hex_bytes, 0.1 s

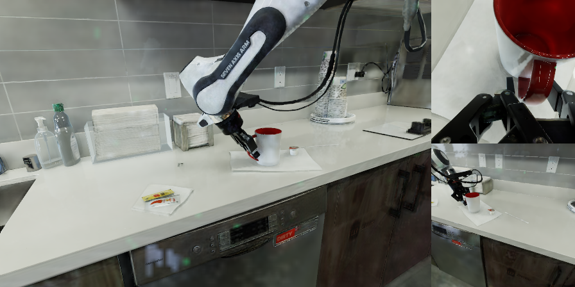R 110 266 708, 54 82 20, 35 0 -94, 40. Camera 314, -1 31 95, 100 5 0

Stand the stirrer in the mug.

8008008008008008008C9
